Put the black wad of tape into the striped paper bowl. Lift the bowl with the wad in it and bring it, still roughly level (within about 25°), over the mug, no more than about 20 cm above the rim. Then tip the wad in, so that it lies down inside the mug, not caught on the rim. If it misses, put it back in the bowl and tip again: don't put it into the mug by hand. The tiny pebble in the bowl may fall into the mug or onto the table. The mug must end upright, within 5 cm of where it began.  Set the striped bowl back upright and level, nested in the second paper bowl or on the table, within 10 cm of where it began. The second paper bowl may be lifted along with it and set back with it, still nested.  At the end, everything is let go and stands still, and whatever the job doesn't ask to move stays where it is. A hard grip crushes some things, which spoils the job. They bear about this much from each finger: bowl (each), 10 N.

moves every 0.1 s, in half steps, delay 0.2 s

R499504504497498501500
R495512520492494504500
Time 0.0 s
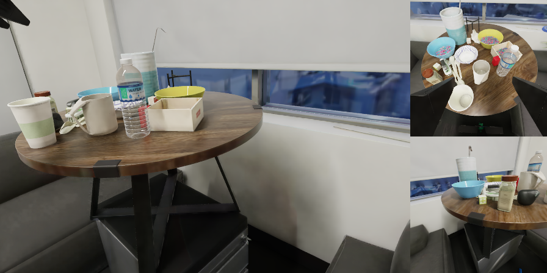C522 R406490386542562566584502445087

R493526538485490505500
R486542557478484507500
R478556569471478509500
R471570577465474509500
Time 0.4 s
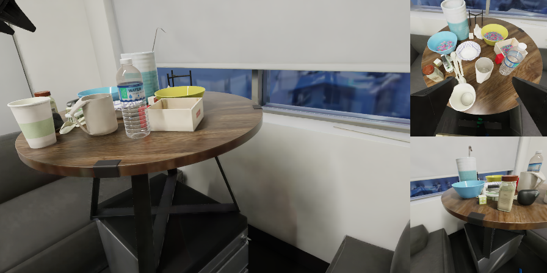C522 R405494391537568563586500450087

R461582582463472508500
R453592581461470510500
R446600576461468510500
R443602567461468508500
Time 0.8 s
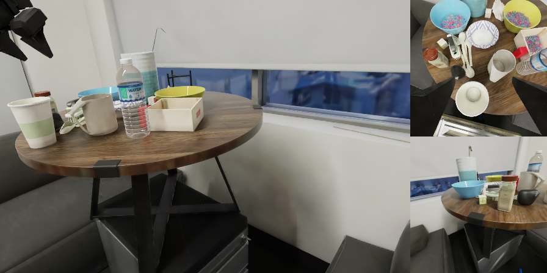C522 R399509406522584550594496467087

R440598555464470506500
R442590543468474506500
R451578531473478503500
R462560523480484502500
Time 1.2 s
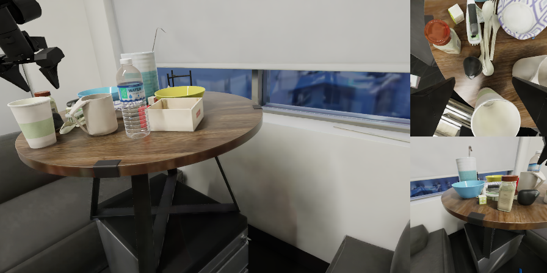C522 R387529418508595529599495489087

R476536513489490502500
R490514505
hold
hold
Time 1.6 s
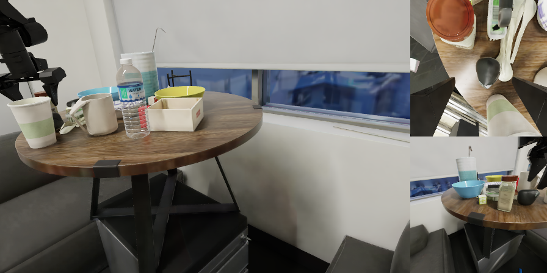C522 R380540421504598517600496500087

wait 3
R503500499502496501494
R507504498501490503494
R513512498501484504500
R515516499502482505500
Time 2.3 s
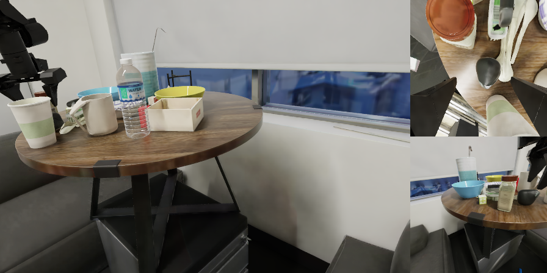C522 R381540421503598518600496502079

R515520499502484505500
R508520501501490503500
R503518503
R499520502
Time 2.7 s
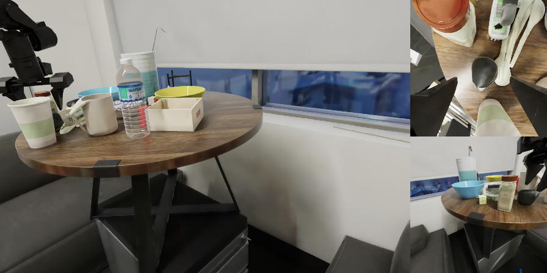C522 R383543421498598519599500513080

R501516503502498501500
R501516503
R501514503
R502514501
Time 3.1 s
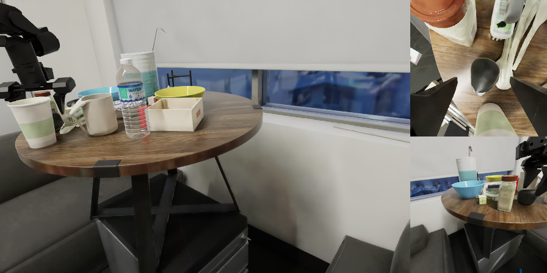C522 R383546421497598520599500514080

R501512503
R499510502
R499510502499498502500
R499510502
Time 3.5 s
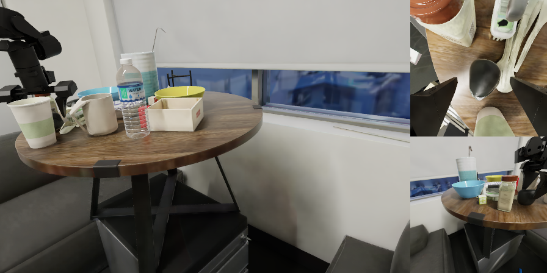C522 R384549422497598520599500514080

R500508500
R500506500
R499508502
R499508502
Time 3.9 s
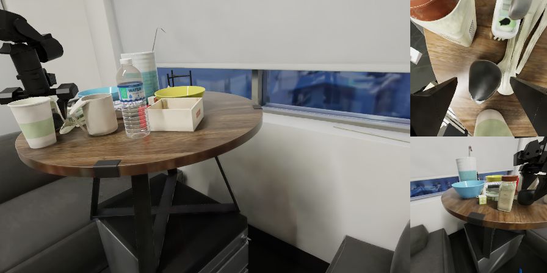C522 R384550422496598520599501515080

R499510502
R499510502
R501510503
R500508500
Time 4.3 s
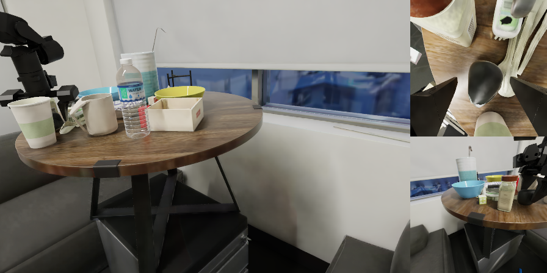C522 R384552422496598520599501516080

R500504500
hold
hold
hold
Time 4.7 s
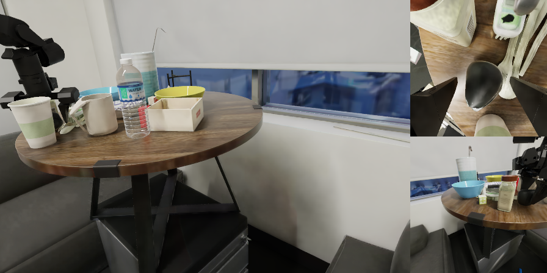C522 R384553422496598519599501516080

hold
R500502500500500500495
R500500500500500500495
R500500500500500500492
R500500500500500500492
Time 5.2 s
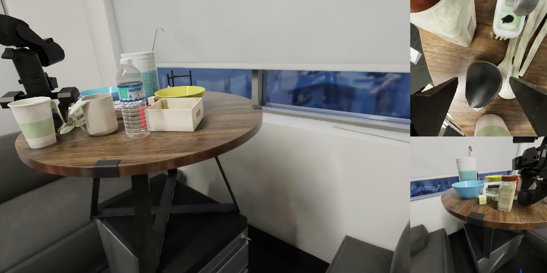C522 R384553422496598520599501516074

R500500500500500500492
R500502500500500500492
R500500500500500500492
R500500500500500500492
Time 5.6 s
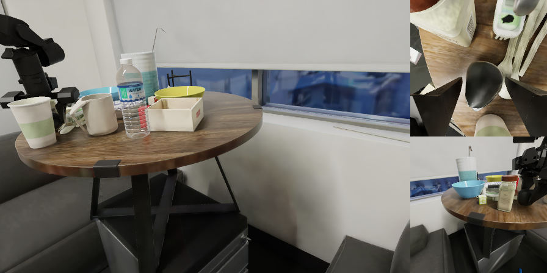C522 R384553422496598520599501516060

R500500500500500500492
R500500500500500500492
R500500500500500500492
R500500500500500500492
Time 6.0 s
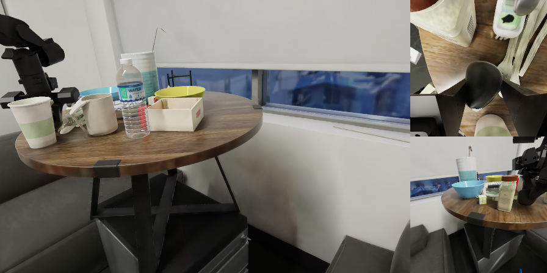C522 R384553422496598520599501516043

R500500500500500500492
R500500500500500500492
R500500500500500500495
R500500500500500500495
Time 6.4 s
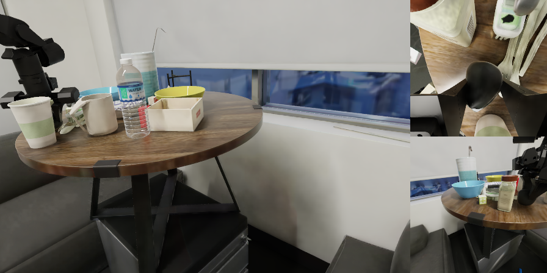C522 R384553422496598520599501516040

R500490500500500500506
R501480503
R503472503
R503470503
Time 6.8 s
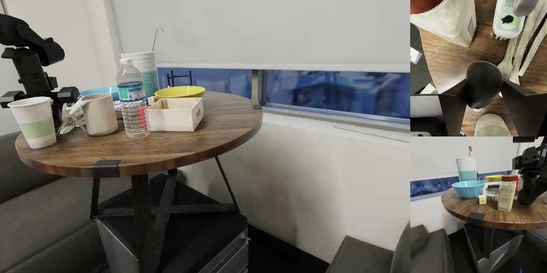C522 R384552422496598519599501516039

R501468503
R501468503
R502476501
R504474501
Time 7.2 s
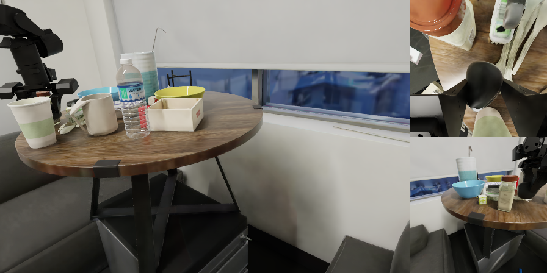C522 R384546423496598519599501516039

R501472503
R501470504
R501472503
R502480501
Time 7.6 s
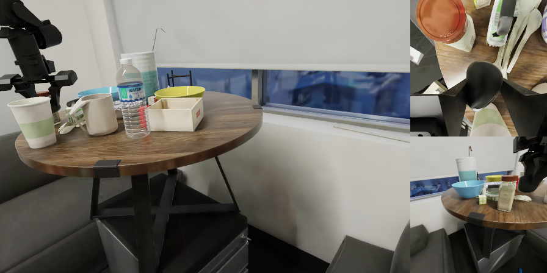C522 R384541424496598520599501515039

R502482501
R501482503
R500486500
R500496500
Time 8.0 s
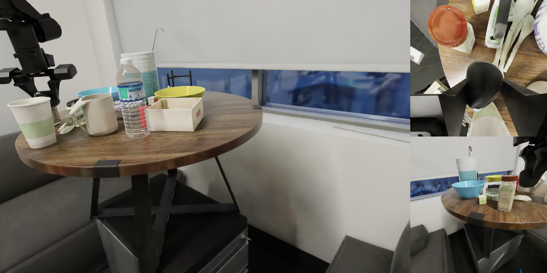C522 R385537424496598520599501515039

hold
hold
hold
R511502512503498497500
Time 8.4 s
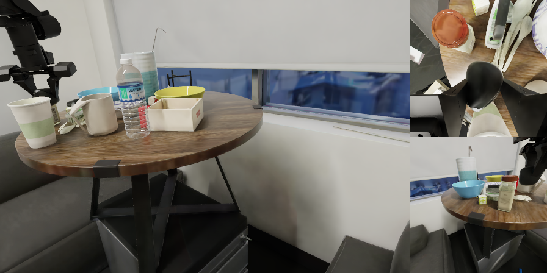C522 R385536424496598519599501515039

R537506539514498490500
R574510568526496481500
R606510590535496472500
R626504595539496467500
R632498589538498465500
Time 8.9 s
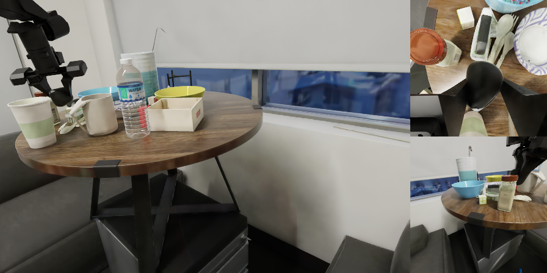C522 R394537434503595531598491517039

R625492573533500465500
R602490553528500469500
R565494531515500480500
R527498514505500491500
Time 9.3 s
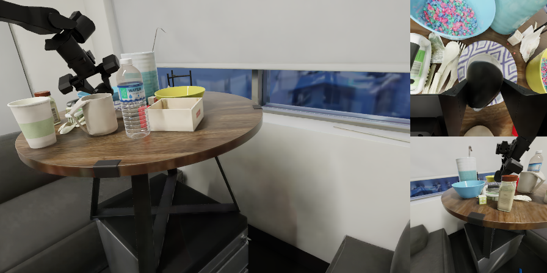C522 R419538450523581554593465513039

R506500502
hold
hold
hold
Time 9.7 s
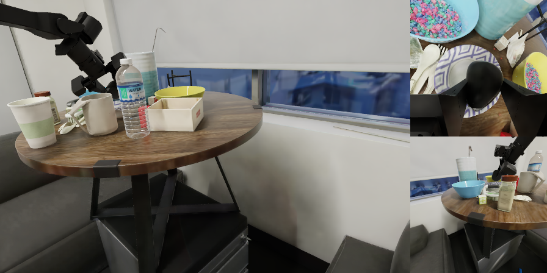C522 R425538453527577557590459512039

hold
R503506503
R504514506
R508518507
R506520506
R506518506
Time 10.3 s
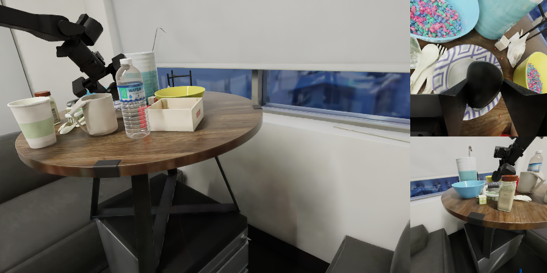C522 R425539454527577557590459512039

R507516505
R504514506
R504514506
R505512504
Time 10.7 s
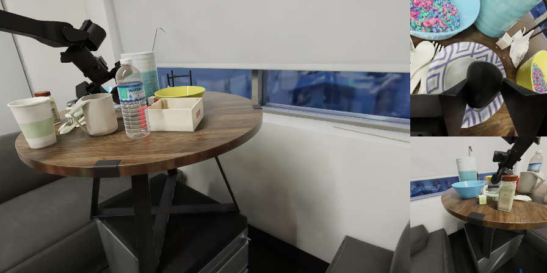C522 R426543455528577557590459512039

R503512503
R503510503
R503508503
R503510503
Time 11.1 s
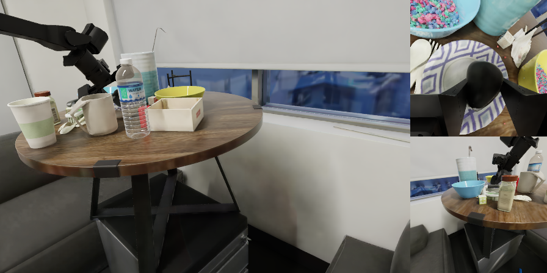C522 R427545455528577557590459512039

R504510501
R501510503
R501510503
R501512503
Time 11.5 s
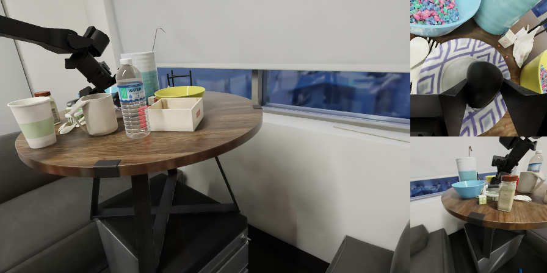C522 R427547456528577557590459512039

R501510503
R503510499
R500510500
R500510500
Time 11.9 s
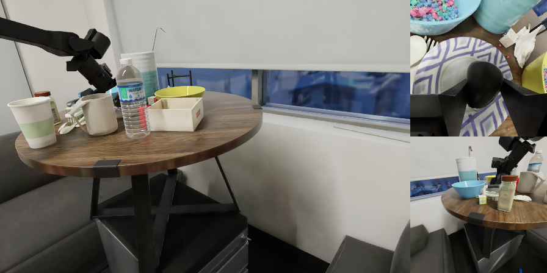C522 R428548456528577557590459512039

R500504500
hold
hold
hold
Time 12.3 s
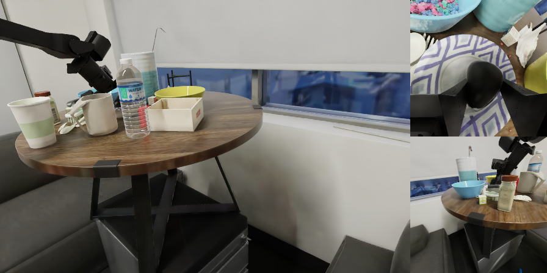C522 R428550456528577557590459512039

R502500501502500501521
R500502500500500500521
R500502500500500500512
hold
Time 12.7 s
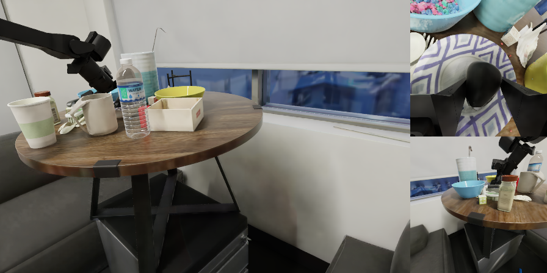C522 R428550456528577557590459512055

hold
hold
hold
R498490493
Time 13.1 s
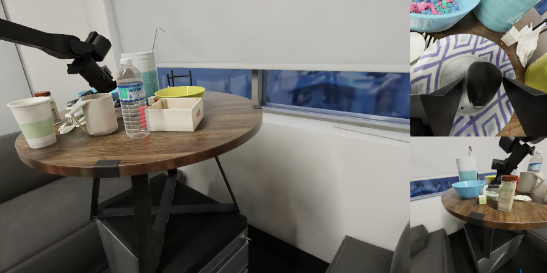C522 R428550456528577557590459512058

R496480486
R494486492
R494484492
R494480487
R493474485
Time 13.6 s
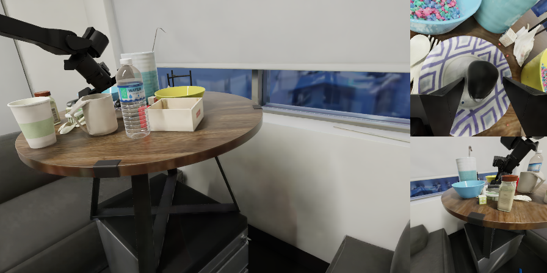C522 R427547455528577558590459512058

R491474484
R494482487
R494482487
R494480487
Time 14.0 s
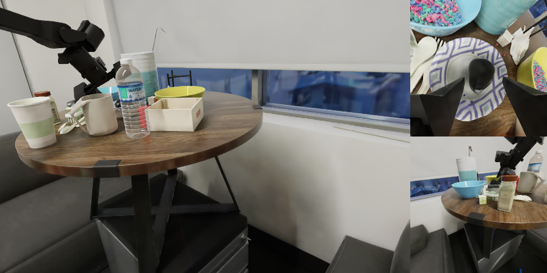C522 R426542452528577558590459512058

R497486490
R499496497
hold
hold
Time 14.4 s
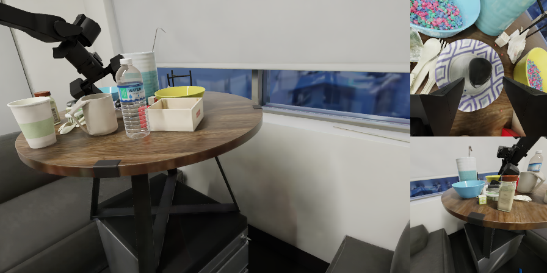C522 R425539450528577558590459512058

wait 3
R499500497498498499500
R494504494494492494500
R489506488488482485500
R483508481483472477500
R478508478478464473500
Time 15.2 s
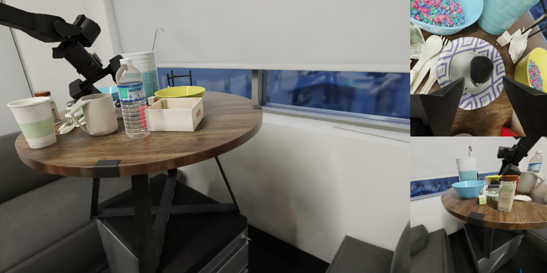C522 R424540449527578557589457516058

R476510472476462471500
R475512470476460471500
R475512470476460472500
R478510471477462475500
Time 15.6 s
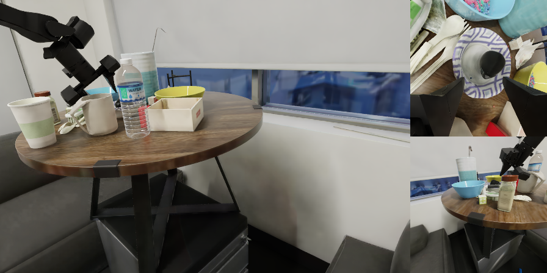C522 R420541444528581552572447544058

R481508474478466478500
R484506480485472482500
R490504486491484490500
R496500494495494496500
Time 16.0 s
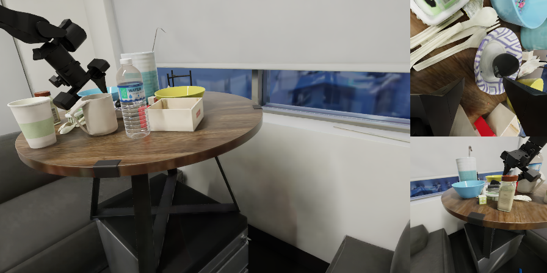C522 R416543439528584547549445568058

hold
hold
hold
hold
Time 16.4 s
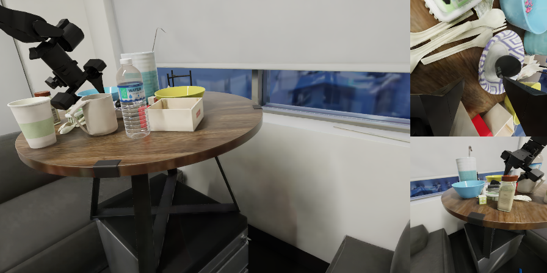C522 R415543438528584546544446572058

R497502503500504500472
R497504503500508500472
R494510511502514501485
R491512514502518501507
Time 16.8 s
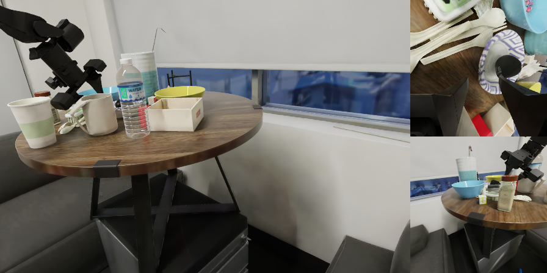C522 R415543438529584546544446571035

R494510511500514500500
R499510508500508500500
R502512507
R501514509500504500500
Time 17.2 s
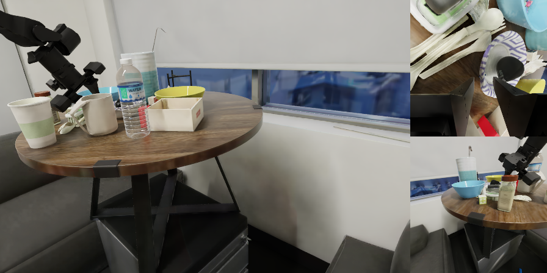C522 R413545440533584543551446567029

R501512509500504500500
R502512507500504500500
R500508506
R502508505
